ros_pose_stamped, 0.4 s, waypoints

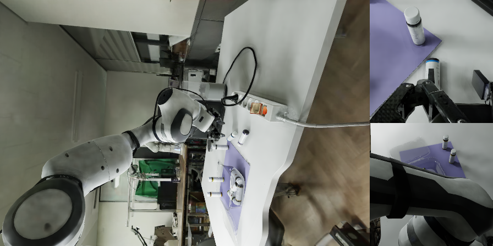R 736 -108 55, 35 54 -77, 78 -62 -8, 55. Camera 50 -497 308, 88 47 -10, -7 -9 -99
pose: {position: {x: 0.7359, y: -0.1078, z: 0.0555}, orientation: {x: -0.851, y: -0.400, z: -0.290, w: 0.181}}
gripper: {position: 0.0550}

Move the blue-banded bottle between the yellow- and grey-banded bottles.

pose: {position: {x: 0.7142, y: -0.0969, z: 0.0455}, orientation: {x: -0.807, y: -0.407, z: -0.389, w: 0.180}}
gripper: {position: 0.0539}
